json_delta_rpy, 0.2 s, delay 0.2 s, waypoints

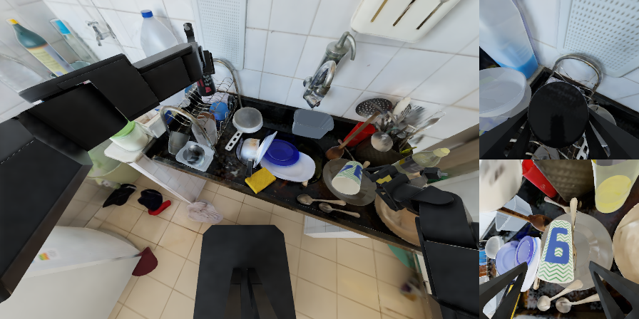R 391 -447 118, 68 -1 -73, -56 -65 -52, 99. L 817 183 281, 80 7 -60, 14 -99 7, 67. Base. Camera 218 27 570, 50 0 -86, 0 -100 0

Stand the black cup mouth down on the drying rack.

{"right": {"position": {"x": 0.4, "y": 0.7, "z": 0.6}, "rotation": {"roll": 0.1, "pitch": -0.1, "yaw": 0.1}, "grip": 1.00}, "left": {"position": {"x": 0.4, "y": -4.8, "z": 1.6}, "rotation": {"roll": 0.3, "pitch": 0.2, "yaw": -0.2}, "grip": 0.60}, "base": {"forward": -0.6, "left": 0.0, "turn_left": -0.1}}
